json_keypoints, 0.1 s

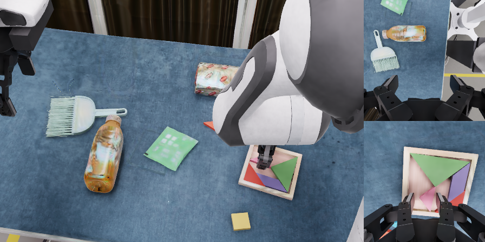R 441 -176 24, 0 0 -100, -100 8 0, 37. L 321 254 296, -4 -2 -100, -100 -5 4, 85. Camera -90 -79 820, 60 10 -80, 16 -99 0
{"right": {"points": [441.8, -176.1, 143.9, 469.7, -178.5, 23.7, 412.7, -174.0, 24.0]}, "left": {"points": [325.8, 257.1, 416.0, 268.5, 251.9, 298.4, 373.2, 256.8, 294.0]}}

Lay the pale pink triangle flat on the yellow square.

{"right": {"points": [439.4, -176.5, 149.8, 467.7, -178.6, 29.7, 410.7, -173.9, 29.8]}}
